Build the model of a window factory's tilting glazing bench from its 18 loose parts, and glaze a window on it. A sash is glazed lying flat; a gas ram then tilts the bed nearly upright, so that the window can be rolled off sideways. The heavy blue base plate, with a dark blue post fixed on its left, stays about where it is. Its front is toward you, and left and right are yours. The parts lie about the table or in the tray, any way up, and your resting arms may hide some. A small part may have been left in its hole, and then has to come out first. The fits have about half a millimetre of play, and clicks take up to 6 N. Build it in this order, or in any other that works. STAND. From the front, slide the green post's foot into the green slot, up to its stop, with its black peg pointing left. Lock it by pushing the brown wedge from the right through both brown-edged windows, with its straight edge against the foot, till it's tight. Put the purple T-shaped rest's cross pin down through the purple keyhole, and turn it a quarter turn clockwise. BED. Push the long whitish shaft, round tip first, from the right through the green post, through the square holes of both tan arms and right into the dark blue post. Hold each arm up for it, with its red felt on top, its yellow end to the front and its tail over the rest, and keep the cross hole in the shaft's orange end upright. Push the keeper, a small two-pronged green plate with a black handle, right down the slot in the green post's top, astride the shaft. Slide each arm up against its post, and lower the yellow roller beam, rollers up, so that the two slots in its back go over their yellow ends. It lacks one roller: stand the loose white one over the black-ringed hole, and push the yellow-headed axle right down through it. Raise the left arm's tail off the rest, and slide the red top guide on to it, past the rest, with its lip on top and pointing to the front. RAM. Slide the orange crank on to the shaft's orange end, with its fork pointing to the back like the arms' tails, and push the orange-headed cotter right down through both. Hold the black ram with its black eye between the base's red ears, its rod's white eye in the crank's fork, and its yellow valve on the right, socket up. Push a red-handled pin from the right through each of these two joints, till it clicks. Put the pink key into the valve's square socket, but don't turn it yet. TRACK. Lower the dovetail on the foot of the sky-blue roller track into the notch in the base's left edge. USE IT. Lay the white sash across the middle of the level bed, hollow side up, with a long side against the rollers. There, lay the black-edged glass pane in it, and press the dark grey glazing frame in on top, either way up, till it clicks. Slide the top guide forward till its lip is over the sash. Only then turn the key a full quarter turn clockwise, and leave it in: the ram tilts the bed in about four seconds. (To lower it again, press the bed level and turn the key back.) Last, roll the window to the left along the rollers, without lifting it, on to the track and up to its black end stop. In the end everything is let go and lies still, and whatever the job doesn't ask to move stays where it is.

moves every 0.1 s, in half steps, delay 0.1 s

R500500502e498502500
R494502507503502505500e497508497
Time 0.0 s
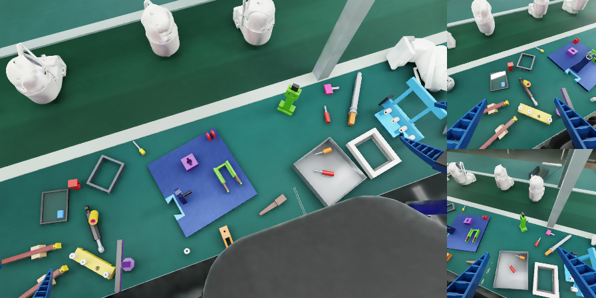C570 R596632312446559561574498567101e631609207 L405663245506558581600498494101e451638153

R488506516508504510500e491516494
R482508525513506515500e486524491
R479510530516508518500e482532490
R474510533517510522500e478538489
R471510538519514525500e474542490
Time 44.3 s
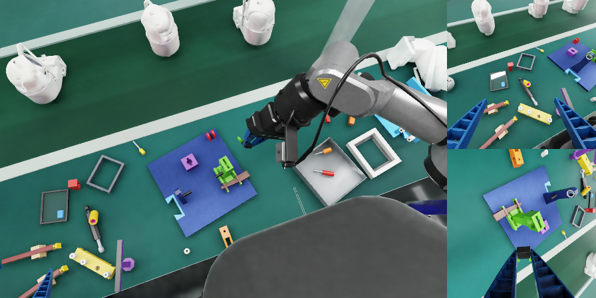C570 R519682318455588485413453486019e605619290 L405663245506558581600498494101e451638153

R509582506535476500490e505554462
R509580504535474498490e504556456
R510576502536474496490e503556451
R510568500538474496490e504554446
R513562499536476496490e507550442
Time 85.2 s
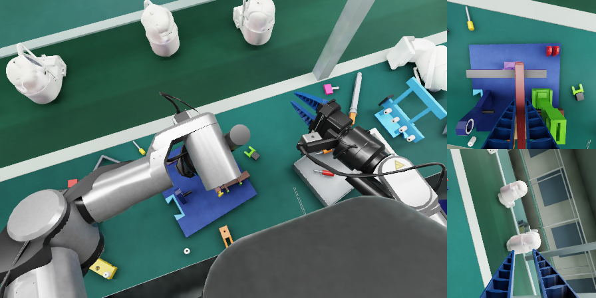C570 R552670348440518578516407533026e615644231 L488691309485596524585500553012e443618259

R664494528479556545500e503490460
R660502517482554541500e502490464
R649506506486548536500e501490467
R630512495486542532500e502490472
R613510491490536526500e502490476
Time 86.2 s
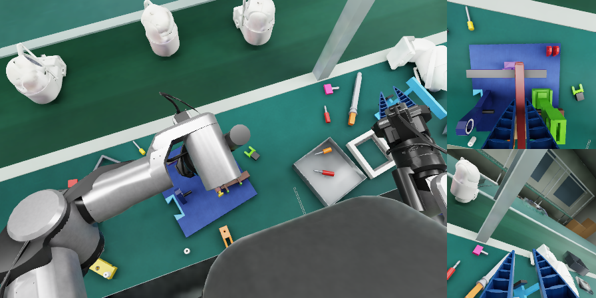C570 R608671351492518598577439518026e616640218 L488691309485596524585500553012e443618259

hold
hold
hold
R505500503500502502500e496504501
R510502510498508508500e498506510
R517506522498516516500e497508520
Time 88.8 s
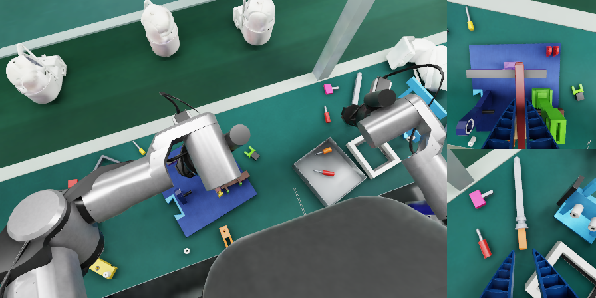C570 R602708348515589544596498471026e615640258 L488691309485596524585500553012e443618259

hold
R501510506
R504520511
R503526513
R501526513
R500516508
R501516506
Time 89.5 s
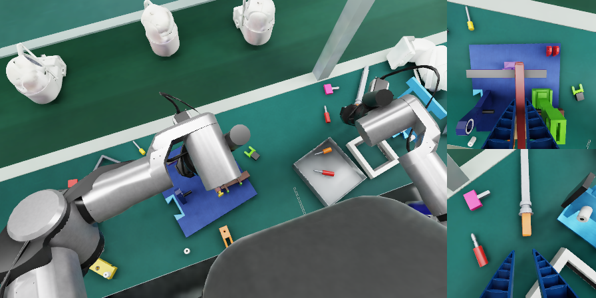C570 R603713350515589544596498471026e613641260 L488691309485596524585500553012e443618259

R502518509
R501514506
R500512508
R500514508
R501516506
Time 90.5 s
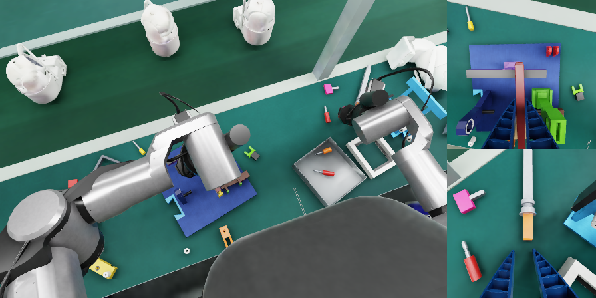C570 R604718353515589544596498471026e610642262 L488691309485596524585500553012e443618259

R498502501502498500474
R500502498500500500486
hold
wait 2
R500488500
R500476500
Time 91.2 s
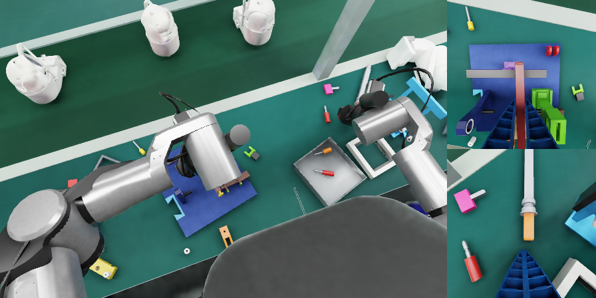C570 R603718353514589544596499471000e610642262 L488691309485596524585500553012e443618259

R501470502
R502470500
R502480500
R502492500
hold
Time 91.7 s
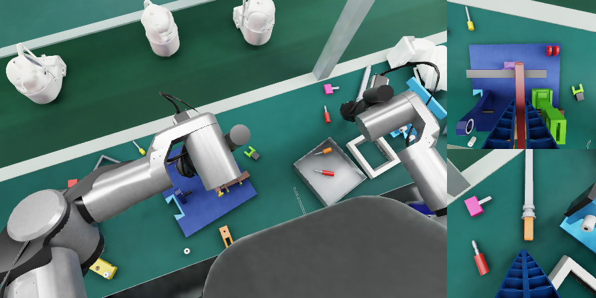C570 R603713353514588545596499471000e612640262 L488691309485596524585500553012e443618259

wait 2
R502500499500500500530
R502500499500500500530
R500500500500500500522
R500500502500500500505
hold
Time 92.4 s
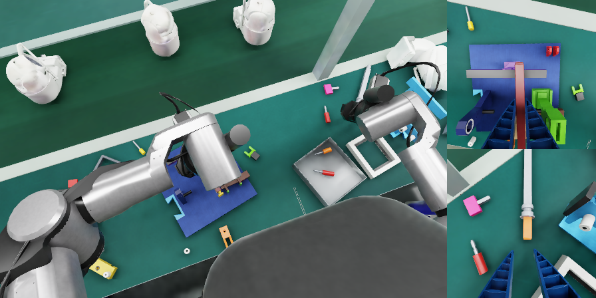C570 R604713353515588544596499471029e612640261 L488691309485596524585500553012e443618259

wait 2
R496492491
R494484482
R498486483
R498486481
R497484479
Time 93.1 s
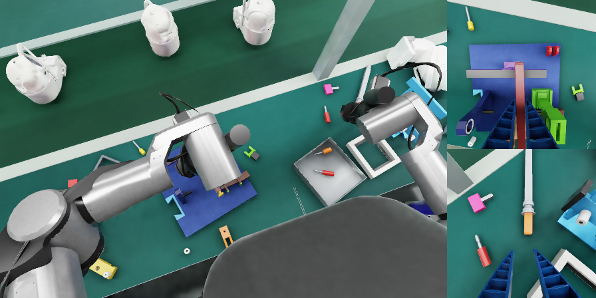C570 R602710350514589544596499471029e614640260 L488691309485596524585500553012e443618259

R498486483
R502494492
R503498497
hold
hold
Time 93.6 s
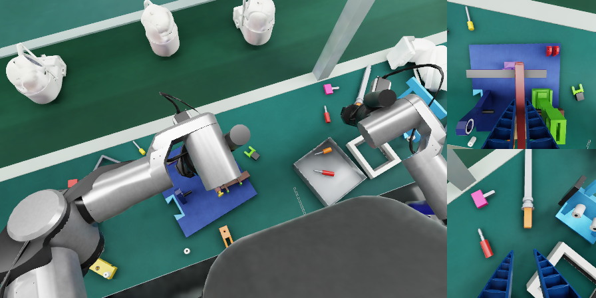C570 R601708348514589544596499471029e615640258 L488691309485596524585500553012e443618259

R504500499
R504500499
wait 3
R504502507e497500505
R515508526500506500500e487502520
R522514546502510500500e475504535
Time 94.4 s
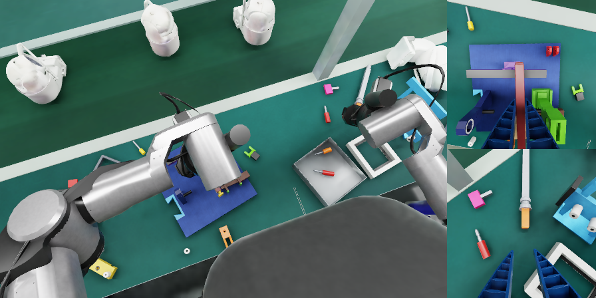C570 R603708349515589544595498470029e614640258 L488691309485596524585500553012e443618259

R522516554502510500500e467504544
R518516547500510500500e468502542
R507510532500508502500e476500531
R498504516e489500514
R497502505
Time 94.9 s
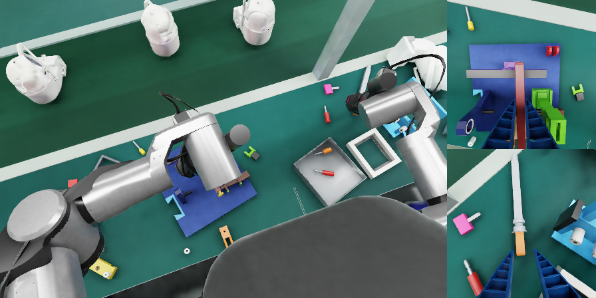C570 R608712358519589542593498463029e609640266 L488691309485596524585500553012e443618259

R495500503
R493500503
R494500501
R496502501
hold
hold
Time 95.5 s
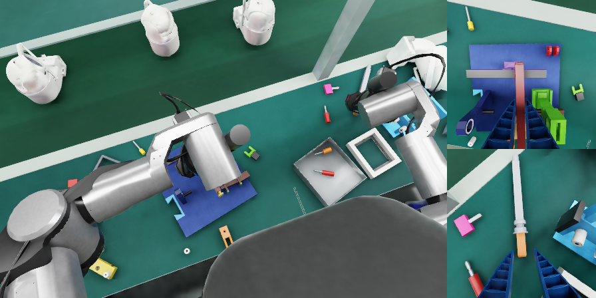C570 R608712358519589542593498463029e608640267 L488691309485596524585500553012e443618259

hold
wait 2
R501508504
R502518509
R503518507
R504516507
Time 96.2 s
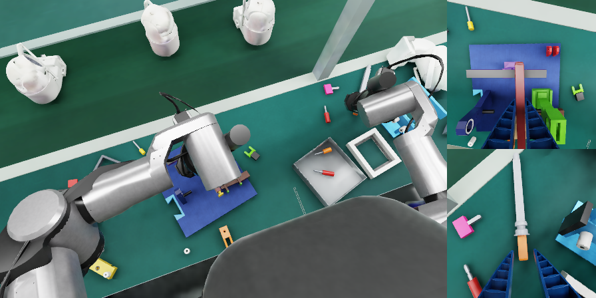C570 R608714360518589543593499463029e607641268 L488691309485596524585500553012e443618259

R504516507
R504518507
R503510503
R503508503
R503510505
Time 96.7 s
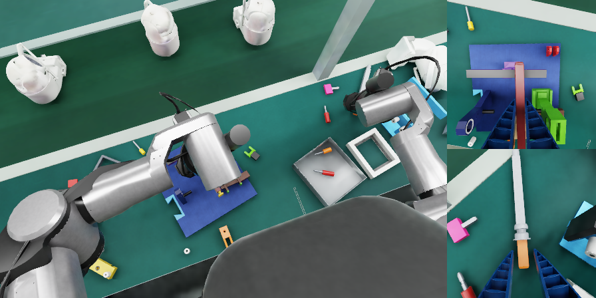C570 R609717361518589543593499463029e606641269 L488691309485596524585500553012e443618259

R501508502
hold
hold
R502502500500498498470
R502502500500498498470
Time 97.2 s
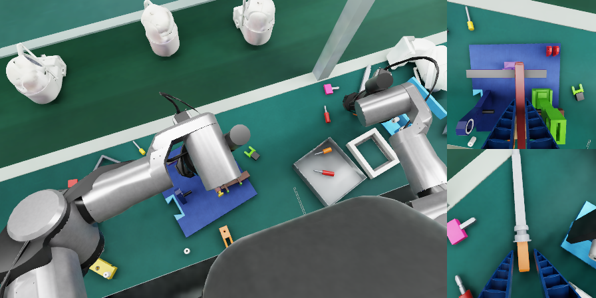C570 R609718362518589543593499463023e605641270 L488691309485596524585500553012e443618259

R502502499500500500483
R502500499500500500487
R502500499500500500487
R502500499500500500486
R500488498
R500476498
R501468502
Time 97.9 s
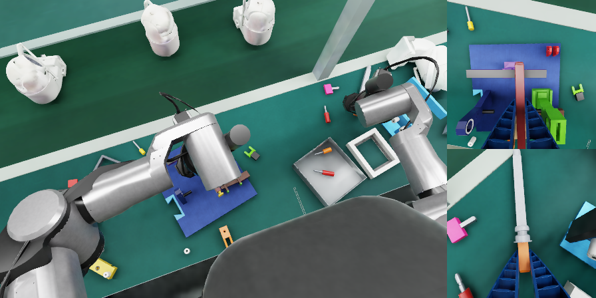C570 R609717361518589543593498463014e606641269 L488691309485596524585500553012e443618259

R501468504
R501480502
R501490502
hold
hold
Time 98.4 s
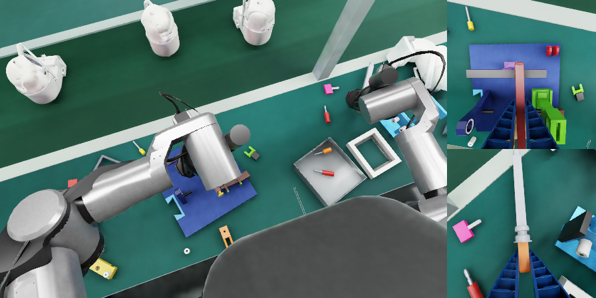C570 R609713361518588543593499463014e607640269 L488691309485596524585500553012e443618259

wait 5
R496498499499504504490e500498502
R487490493499514514490e506494501
R473478485498524526490e515490499
R462466477496532534490e522486495
R452458466491536541490e526482494
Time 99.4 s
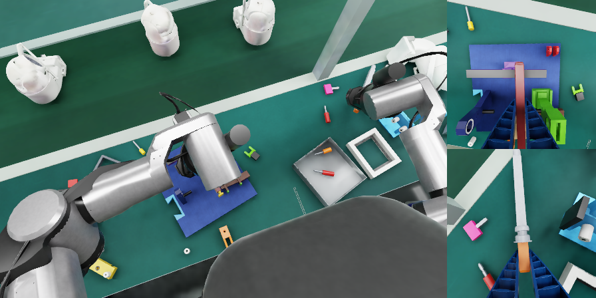C570 R605710359511591539586511451014e610638269 L488691309485596524585500553012e443618259

R442448460488538544490e530480493
R439442453486538544490e530478493
R438440447483532539490e531478491
R445440444480526532490e526478494
R452446448480520526490e521480497
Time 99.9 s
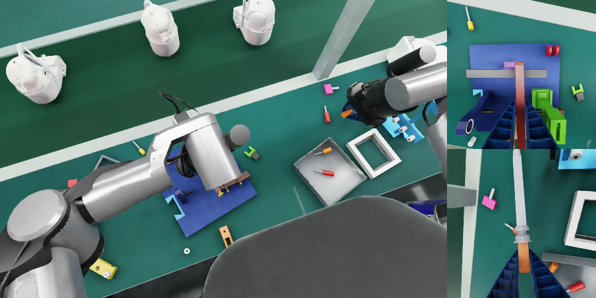C570 R588696347485595527556530423014e616633267 L488691309485596524585500553012e443618259

R465458457483516519490e517484498
R479476475490510510490e511490496
R492490490e504496499
hold
hold
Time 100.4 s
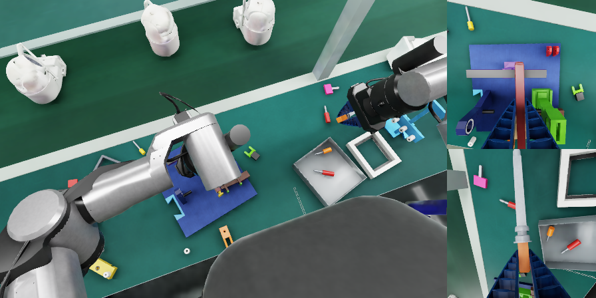C570 R582689339476595518545528415014e620630267 L488691309485596524585500553012e443618259

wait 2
R500496502497504503490e501498502
R499482506489518514490e502490511
R497462512479538528490e503478523
R491436521471550538490e503470531
R488414526467554544490e502462537
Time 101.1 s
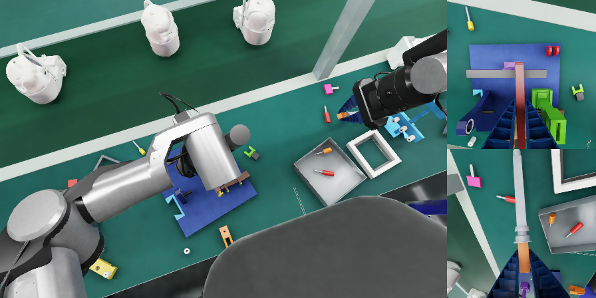C570 R581684340465593513524522405014e620627270 L488691309485596524585500553012e443618259

R484396533466554548490e502460537
R484394533469548546490e501462533
R487406530476536540490e500468525
R494436519486520525490e501480515
R500474508496508509490e501492506
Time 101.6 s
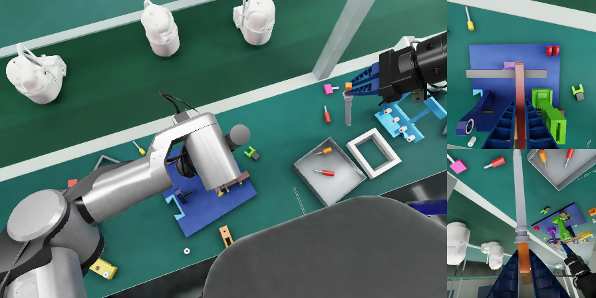C570 R576660346436577509481496402014e620619277 L488691309485596524585500553012e443618259

R501494504
hold
hold
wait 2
R486512497494504509490e497510497
R451534482477516530490e486538489
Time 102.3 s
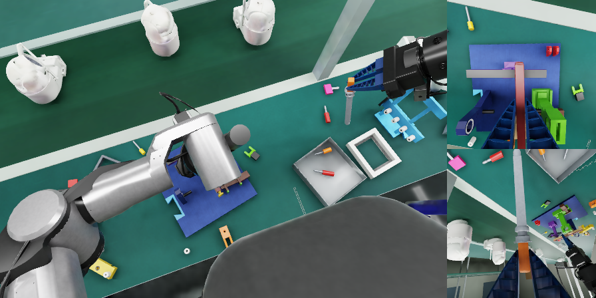C570 R576658347434574510478494403014e620620277 L488691309485596524585500553012e443618259

R412564465454532557490e471572473
R391582456433546577490e457598453
R393592455416558587490e445608436
R409594460405566591490e436606420
R436598465402566586490e432592412
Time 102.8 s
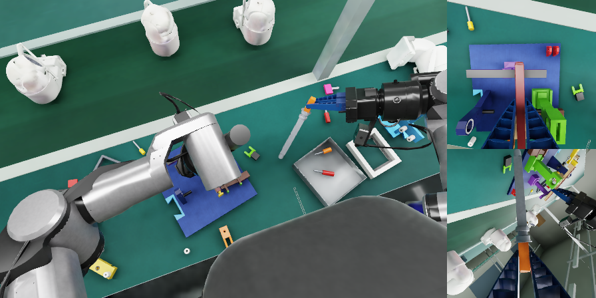C570 R553673341405529515469431435014e611637268 L488691309485596524585500553012e443618259

R460600468409560575490e435574415
R478588470425548559490e444552430
R489562477453530536490e464530453
R496526489482512514490e486512480
R499506496
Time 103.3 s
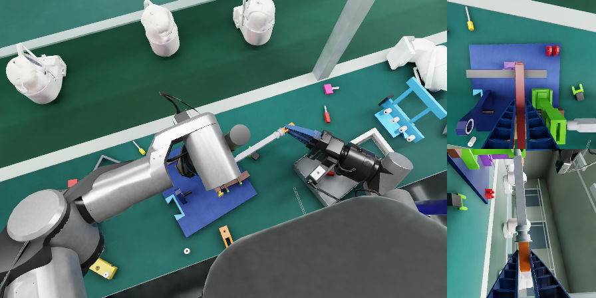C570 R546692335412498547500400497014e598652252 L488691309485596524585500553012e443618259

hold
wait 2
R493500494
R486498491498500500490
R482500488
R483502486
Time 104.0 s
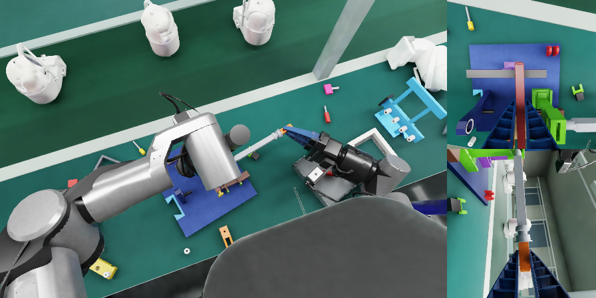C570 R544692334412498547501400498014e597653250 L488691309485596524585500553012e443618259

R484504488
R486502491
R488502491
R488502491
R488502491
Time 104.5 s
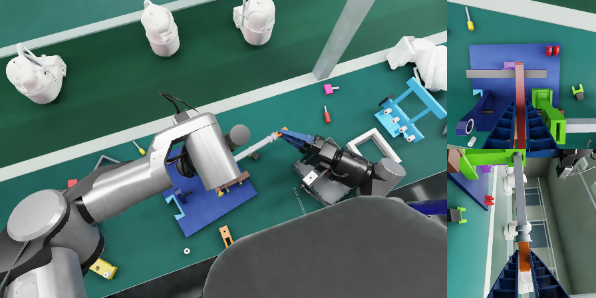C570 R541692331412499547501400498014e597654246 L488691309485596524585500553012e443618259

R489502493
R491502494
R491502494
R491502494
R493502494
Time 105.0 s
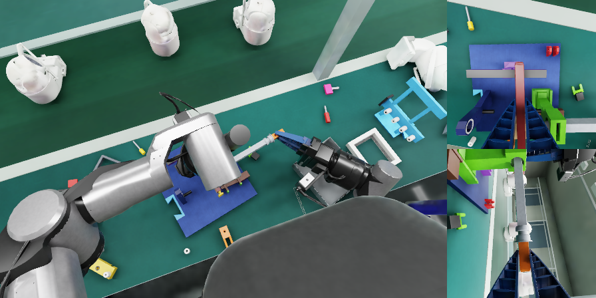C570 R538692330412499547501400498014e596654244 L488691309485596524585500553012e443618259

R493502494
R495502495
R495502497
R493502496
R491500494
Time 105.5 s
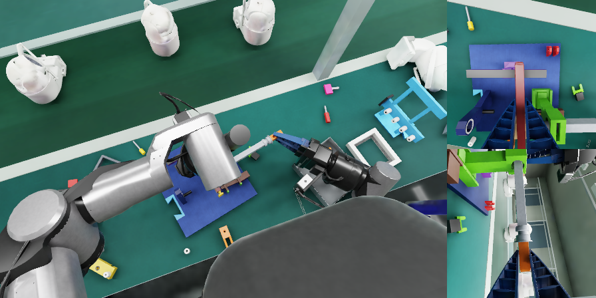C570 R537692329412499547501400498014e596654243 L488691309485596524585500553012e443618259

R493500494
R495502495
R493502494
R493502494
R493502496e509498498
